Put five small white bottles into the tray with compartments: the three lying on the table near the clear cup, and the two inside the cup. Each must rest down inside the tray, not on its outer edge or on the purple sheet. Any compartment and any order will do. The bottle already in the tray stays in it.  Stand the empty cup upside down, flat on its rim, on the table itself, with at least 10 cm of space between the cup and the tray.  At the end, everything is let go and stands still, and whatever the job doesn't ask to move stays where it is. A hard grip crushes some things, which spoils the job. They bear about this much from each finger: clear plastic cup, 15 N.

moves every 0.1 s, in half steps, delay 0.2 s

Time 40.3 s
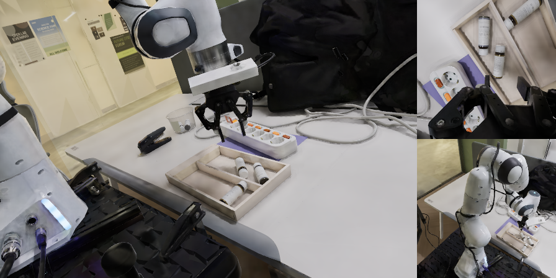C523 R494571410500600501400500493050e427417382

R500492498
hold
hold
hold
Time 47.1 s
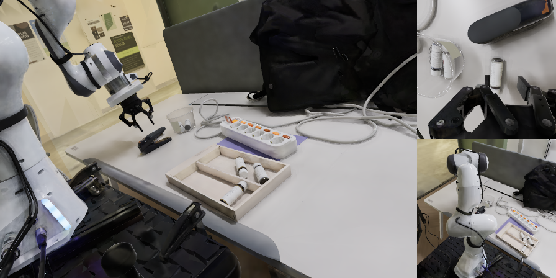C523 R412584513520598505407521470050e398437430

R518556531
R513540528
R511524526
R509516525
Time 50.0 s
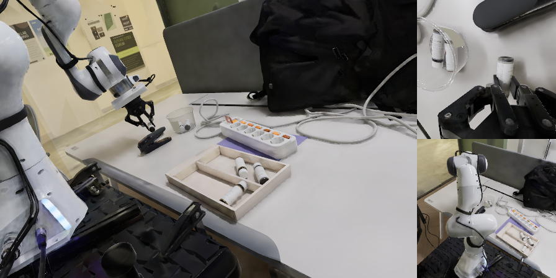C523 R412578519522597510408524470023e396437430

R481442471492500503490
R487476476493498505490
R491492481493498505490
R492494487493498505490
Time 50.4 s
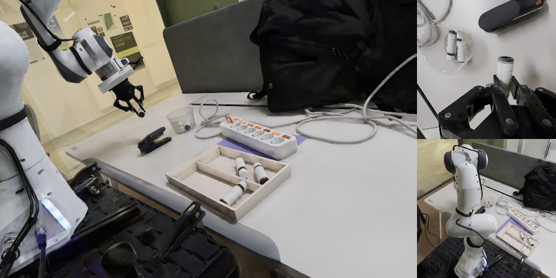C523 R410566517523597510407525472023e395429422

R492492491495498505490
R495490495494496503490
R497490496
R500492500
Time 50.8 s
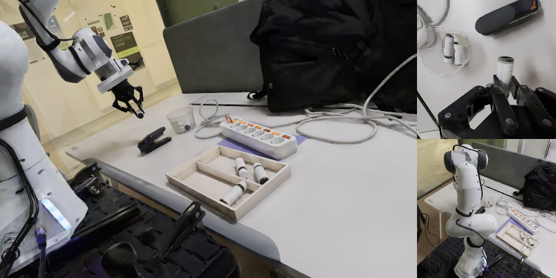C523 R409567516522597508407523471023e395428422

R500496502
hold
hold
hold
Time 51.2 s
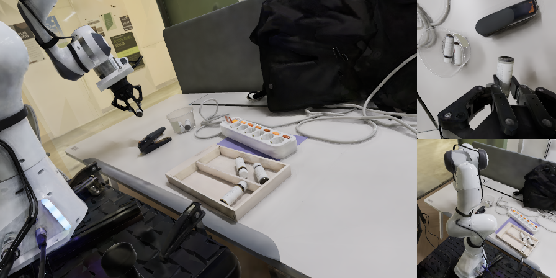C523 R409565515521598507407522470023e396427421

R508502499e502500500
R534504486498502502490e513498496
R571506467497504505490e526492489
R613508439495508507490e543486478
R648508410494508509490e557480465
R672506383494510511490e564472452
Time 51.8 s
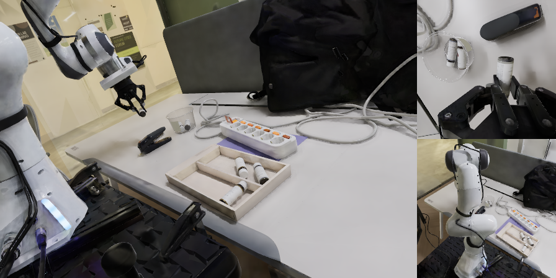C523 R416566512520598504406520471023e399427420

R681504357496510513490e568468439
R680504335499512514490e566464427
R671502312503514516490e560462418
R655502299505514515490e553462411
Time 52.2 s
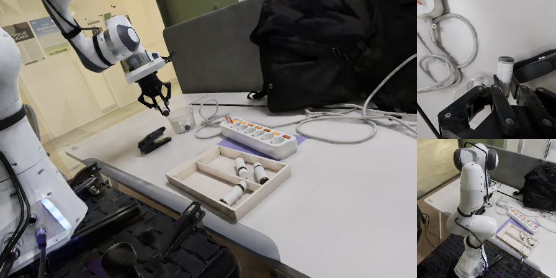C523 R446568493513599497404512476023e410424413

R636500288506514513490e542462407
R614498286508514509490e530464407
R588498293509514506490e518466411
R565496307509512504490e507470417
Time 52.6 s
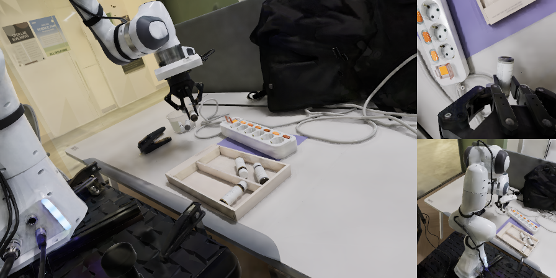C523 R471570461503600495401503484024e419420402

R544496327509512503490e501474427
R529494357508510501490e495478438
R517494391508508499490e489482451
R508492431506506497490e488486466
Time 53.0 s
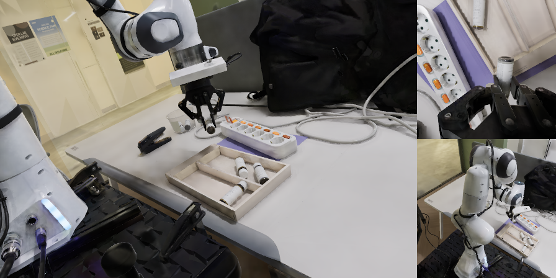C523 R480571431498600497400498491024e422417391

R502492467505502495490e488490480
R501492492505502493490
R501494504505500493490
R503494506503500493490
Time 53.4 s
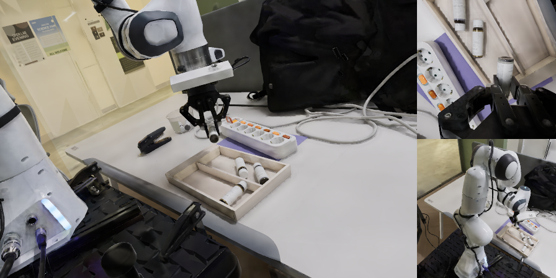C523 R481571422497600499400497493024e422415387

R505494503503502493490
R506494501503502493490
R504494501503502495490
R502496500
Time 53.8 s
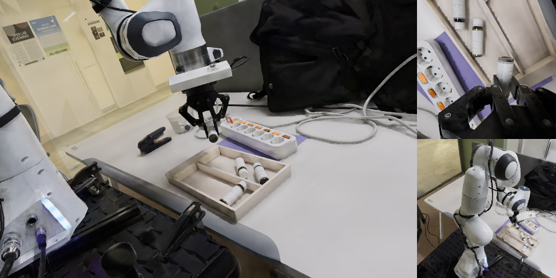C523 R481571423498600500400498493024e421415386

hold
hold
hold
hold
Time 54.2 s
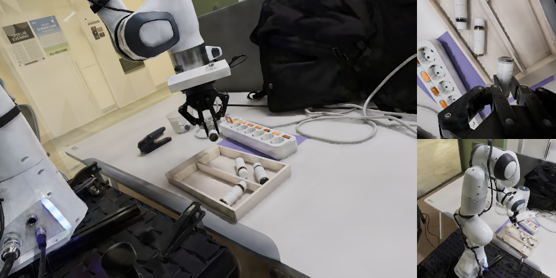C523 R481570423500600500400500493024e421415386

hold
R500522500
R500542500
R500572500
R502596502
R503590504
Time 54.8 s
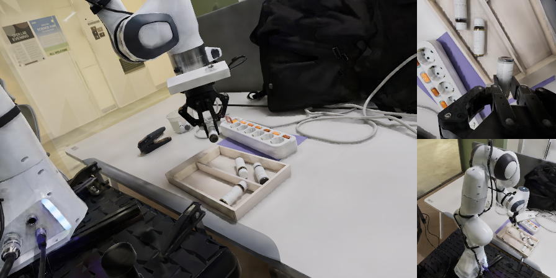C523 R481572422501600501400501494024e423416387

R505590505
R510586508
R512580512
R510578512
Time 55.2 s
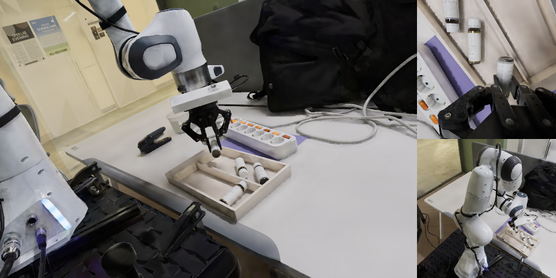C523 R480583421500600501400500494024e431421392

R510560510
R510542510
R510528508
R510518508
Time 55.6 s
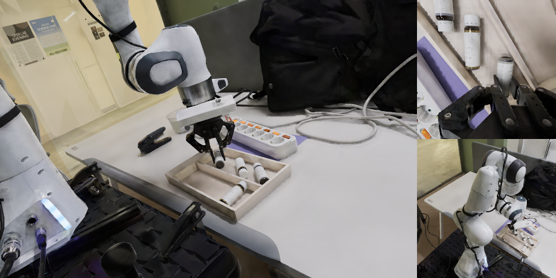C523 R480591422500600500400500495024e436426395

R508514509
R507514507
R505514505500498500514
R503512504498498500507
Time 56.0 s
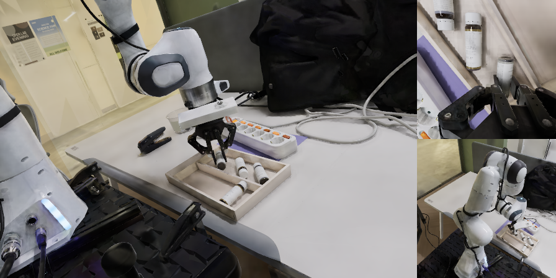C523 R481591422500600501400500494024e438427396

R502508502498498500507
hold
hold
hold
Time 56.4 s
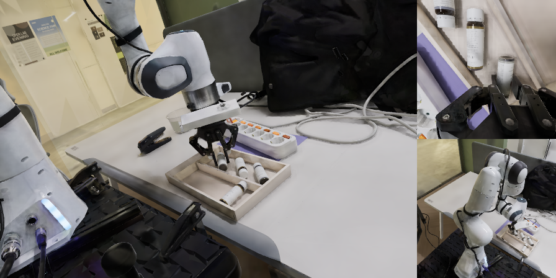C523 R482593423500600500400500494030e439429397

hold
R499498496
R499498496
R499498496
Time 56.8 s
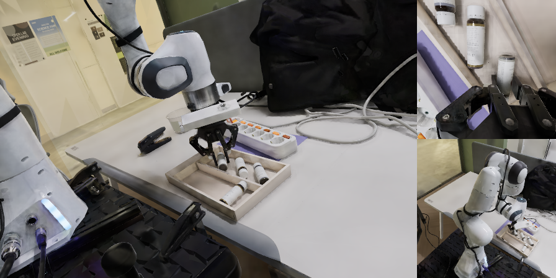C523 R481593423500600500400500493030e439429397

R499464496
R498430498
R498386498500502502470
R491350497500502502470
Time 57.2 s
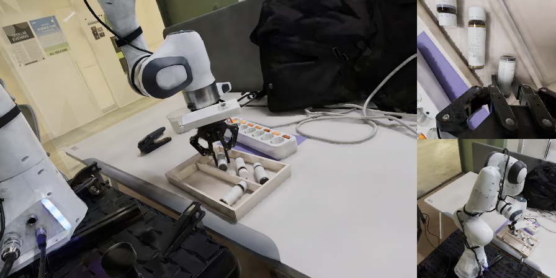C523 R482592423500600500400500493030e436427396

R486344492500502500473
R481350487500502500482
R477396484500502500492
R477438484
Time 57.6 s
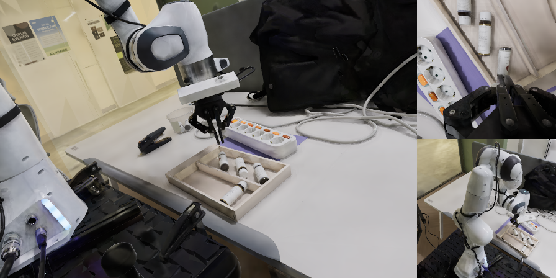C523 R484573425500600501400500493000e426418390

R479474484
R481492487
R486496488
R488496492
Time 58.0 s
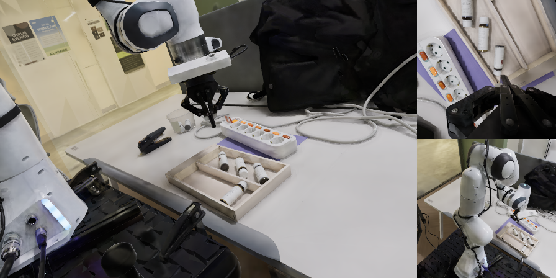C523 R483566424500600501400500493000e418413385

R491494494
R495492495
R497492496
R500494498
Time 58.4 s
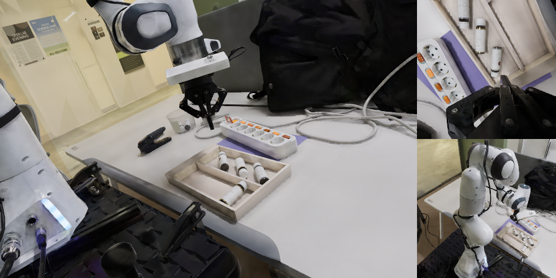C523 R481566423500600501400500493000e417413384

hold
hold
hold
hold
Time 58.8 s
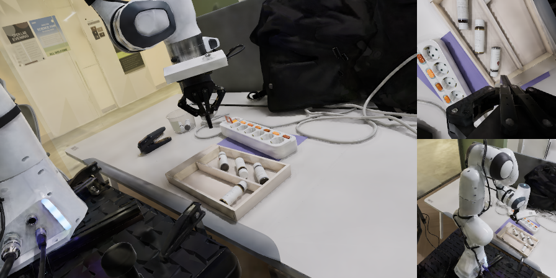C523 R481565423500600501400500494000e416413384

hold
hold
hold
hold
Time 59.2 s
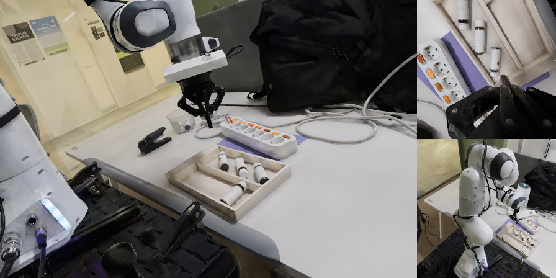C523 R481565423500600500400500494000e416413384

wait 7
R500504502e505502503
R500504510498500500500e505504507
R496506525496498501500e508506513
R493506542494498501500e512508520
R489508563492498503500e514512530
R486510580490498502500e517516540
R482512593486500501500e519520549
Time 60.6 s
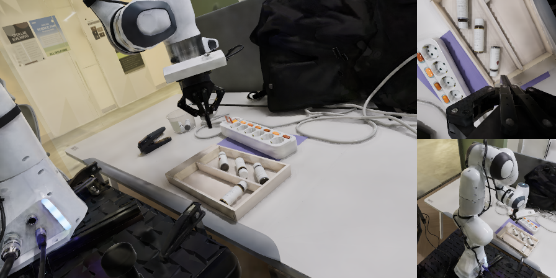C523 R480565426500600498400500493000e417413386

R479516599484500499500e521524557
R477518606481500497500e520528564
R474520613481500493500e517532570
R470520617480500489500e514536577
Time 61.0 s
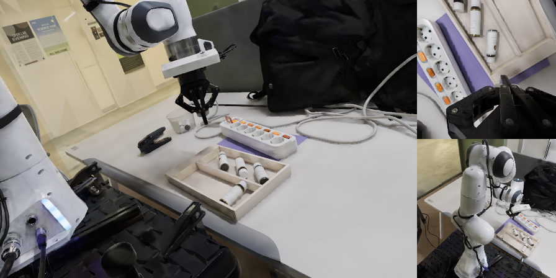C523 R477566438501600490400500492000e418415392

R467522622479500484500e509538582
R466522624478502480500e502542587
R462520627479502473500e494546591
R461520631482502469500e488550592
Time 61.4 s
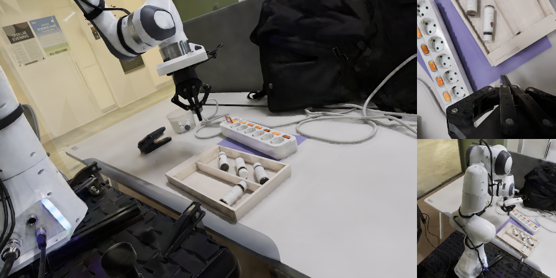C523 R471568454508598479401507492000e418419401

R459518633485502464500e480552593
R457516634491504459500e472554591
R453514634494504456500e465556590
R449510635500502453500e458558585
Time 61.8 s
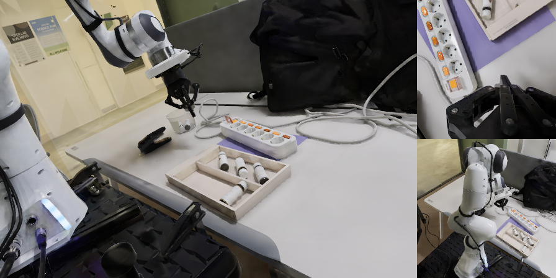C523 R465569472526592472403524491000e415425413

R447508636506502452500e454558582
R443504634512502453500e449558576
R438502631516500454500e445558569
R435498626518500456500e444556563
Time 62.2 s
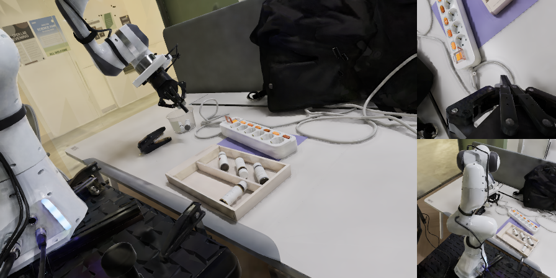C523 R457568491548584473412547492000e408432423

R434498618521500460500e443554557
R434496609522498464500e446552550
R437498599523498467500e449548544
R442498586522498474500e454544537
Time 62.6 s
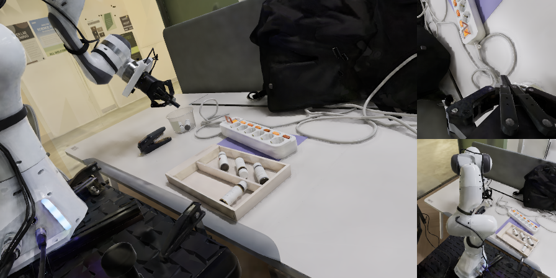C523 R448566508565574483425566498000e401437430

R448500570518498478500e461538529
R459502554513498483500e468532524
R470504536508498490500e477526518
R480508522503500495500e484518513
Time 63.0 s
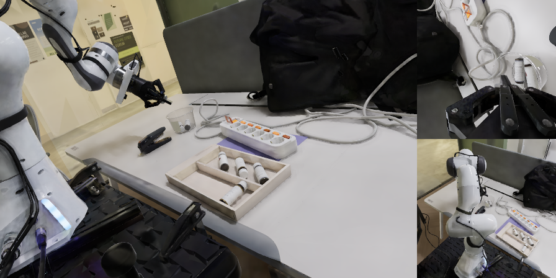C523 R441564519575566491434575505000e395442434

R488510510
R489510506
R489512504
R486512502
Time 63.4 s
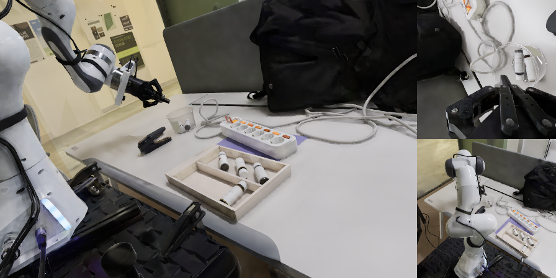C523 R440564521576565493436576507000e393443435

R486512502
R486510501
R490508500
R494504499
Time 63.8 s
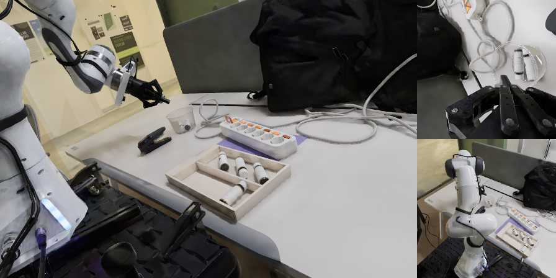C523 R439565522576564493436577506000e393444436

hold
hold
hold
hold
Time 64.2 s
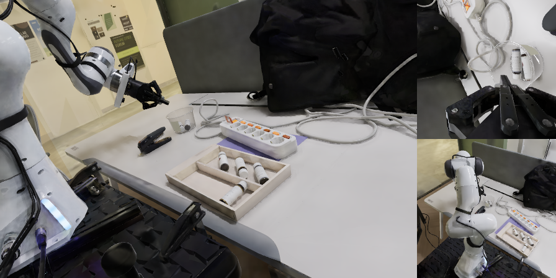C523 R438565522577564493436577506000e392445436

hold
hold
hold
hold
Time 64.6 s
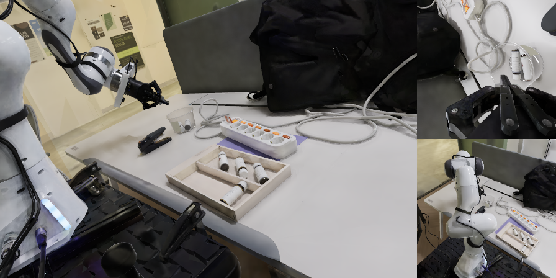C523 R438565522576564492436577507000e392445436

R502520500
R504542497
R504556499
R504564501
R501562508
R498558513
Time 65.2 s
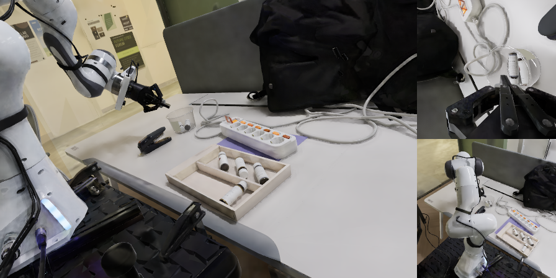C523 R438571520576564490436577505000e392447438

R485546517506496499500
R475538519506496499500
R463532521506496499500
R457528520506496499500
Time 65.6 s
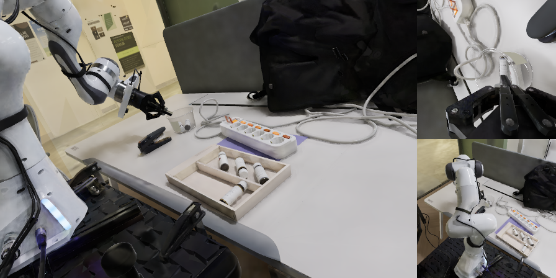C523 R437577520576564490436576505000e392452440

R454534516506498499500
R453538512
R455544510
R457548508
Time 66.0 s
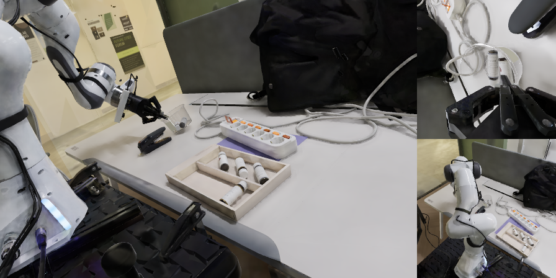C523 R431581522576564493436577505000e389455441

R461552507
R465554506
R473552507
R479548506
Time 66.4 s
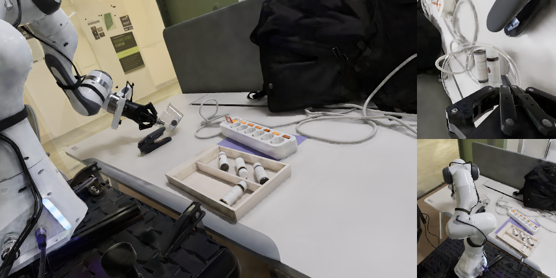C523 R425587522577564493436577505000e386459443

R487534504
R492522503
R494512503
R494506503
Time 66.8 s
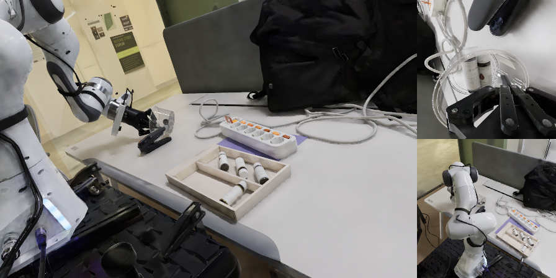C523 R423592523577564493436577505000e385463445

R494506501
R496506501
R498506498
R502504500
